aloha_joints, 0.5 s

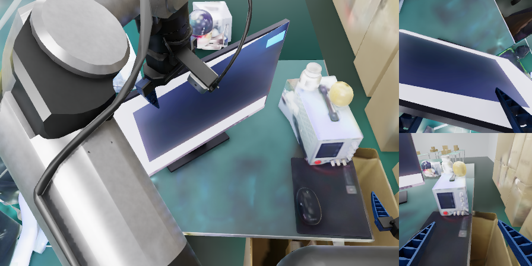R joints 32 -12 7 -116 68 -5 -15, 348 -225 157, 96 11 -25, 11 -99 -3, 101. L joints 59 156 61 -67 -54 -72 19, 501 299 364, 12 0 -99, -80 59 -10, 101. Camera -1 203 864, 60 5 -80, 3 -100 -4
[1.034, 2.729, 1.072, -1.164, -0.936, -1.253, 0.327, 1.00, 0.561, -0.208, 0.125, -2.029, 1.179, -0.086, -0.256, 1.00]

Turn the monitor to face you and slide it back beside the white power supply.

[1.051, 2.766, 1.067, -1.108, -0.955, -1.197, 0.515, 1.00, 0.561, -0.208, 0.125, -2.029, 1.179, -0.086, -0.256, 1.00]
